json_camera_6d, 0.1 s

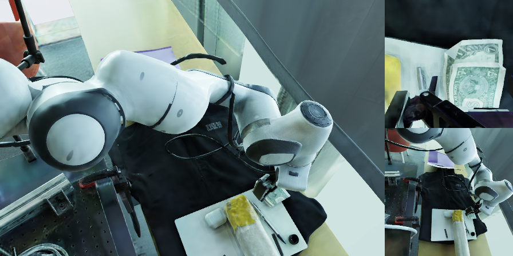R 225 179 891, -6 61 79, 83 -40 38, 88. Camera 862, 0 -59 -81
{"arm": {"position": [0.225, 0.179, 0.891], "rotation": [-0.548, -0.684, 0.481, 0.834, -0.404, 0.377], "gripper": 0.088}}

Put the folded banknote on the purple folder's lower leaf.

{"arm": {"position": [0.226, 0.185, 0.899], "rotation": [-0.547, -0.684, 0.483, 0.835, -0.410, 0.366], "gripper": 0.088}}
